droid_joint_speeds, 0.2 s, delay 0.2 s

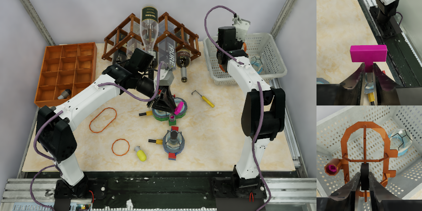R joints 8 110 91 -15 33 17, 536 -324 184, 75 -45 -49, -49 -87 4, 12. L joints -39 102 92 -42 69 39, 224 -63 249, -41 -87 -28, -91 36 20, 12. Camera -153 -37 957, 48 4 -87, 0 -100 -4

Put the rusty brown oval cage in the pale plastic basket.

[0.00, 0.02, -0.16, 0.21, 0.00, -0.01, 1.00, -0.01, -0.01, 0.00, 0.01, -0.02, -0.02, 1.00]
